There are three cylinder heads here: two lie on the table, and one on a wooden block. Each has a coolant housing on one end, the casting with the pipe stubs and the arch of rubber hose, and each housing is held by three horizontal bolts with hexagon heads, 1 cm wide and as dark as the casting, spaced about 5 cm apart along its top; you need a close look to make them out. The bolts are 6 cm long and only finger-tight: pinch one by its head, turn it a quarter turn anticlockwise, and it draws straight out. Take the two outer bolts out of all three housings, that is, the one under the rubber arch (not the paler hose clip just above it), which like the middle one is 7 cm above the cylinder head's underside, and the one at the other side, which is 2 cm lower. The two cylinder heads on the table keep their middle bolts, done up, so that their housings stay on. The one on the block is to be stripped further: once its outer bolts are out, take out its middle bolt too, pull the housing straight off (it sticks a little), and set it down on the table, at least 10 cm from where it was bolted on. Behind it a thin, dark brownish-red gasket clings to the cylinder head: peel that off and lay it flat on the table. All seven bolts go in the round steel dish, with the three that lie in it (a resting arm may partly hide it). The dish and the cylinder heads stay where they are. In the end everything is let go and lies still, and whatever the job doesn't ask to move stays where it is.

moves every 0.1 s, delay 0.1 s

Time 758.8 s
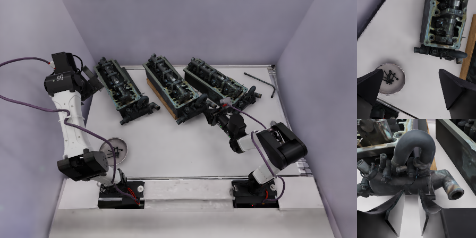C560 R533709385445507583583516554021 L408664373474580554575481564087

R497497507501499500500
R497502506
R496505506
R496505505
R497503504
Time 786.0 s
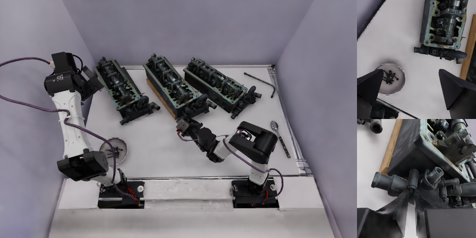C560 R508715376445509583555429544010 L408664373474580554575481564087

R498502499519496471491
R498502499519497472491
R498502499518497472491
R498502499516497476491
R497502499513497480491
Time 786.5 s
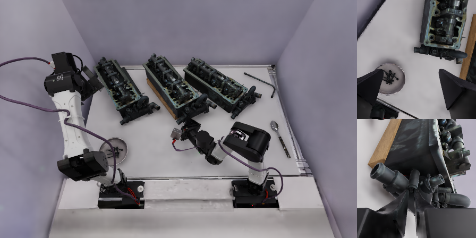C560 R508716376445509583528408529010 L408664373474580554575481564087

R497501499508498487491
R496501498505498492491
R496501498503498496491
R496501499502498497491
R496501499
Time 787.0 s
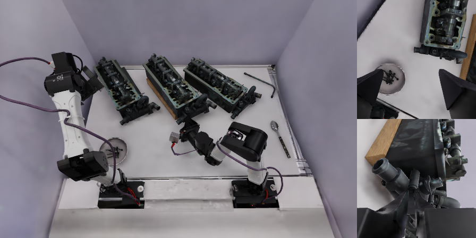C560 R508716376446510583515403521010 L408664373474580554575481564087

R496500499
R496500498
R496501499
R496500499
R496501498
R496501498
R496501499
R496501499
R498499496
R499498494
R503497488
R507496483
R512496479498499503491
R515495475495499507491
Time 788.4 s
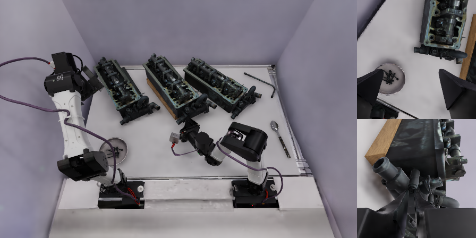C560 R509716375445510583514403521010 L408664373474580554575481564087

R515495475492500513491
R514494476489501518491
R513494477488502521491
R513493477487502522491
R513494477488502520491
